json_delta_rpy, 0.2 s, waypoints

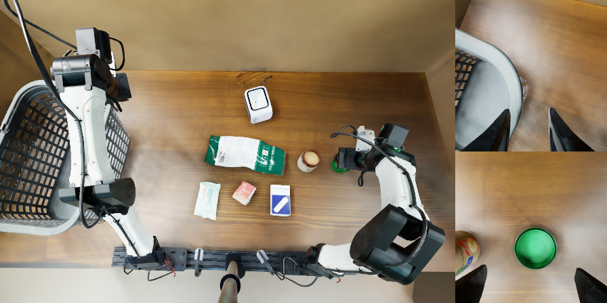R 333 -392 96, 33 -2 -94, -6 -100 0, 89. L 440 353 301, 36 30 -88, 32 -93 -19, 34. Camera 55 7 898, 35 2 -94, 3 -100 -1

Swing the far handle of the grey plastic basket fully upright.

{"right": {"position": {"x": -0.6, "y": 0.5, "z": -0.8}, "rotation": {"roll": 0.4, "pitch": 0.2, "yaw": -0.4}}, "left": {"position": {"x": 1.6, "y": 14.0, "z": 9.2}, "rotation": {"roll": 1.8, "pitch": -1.7, "yaw": 1.9}, "grip": 0.33}}
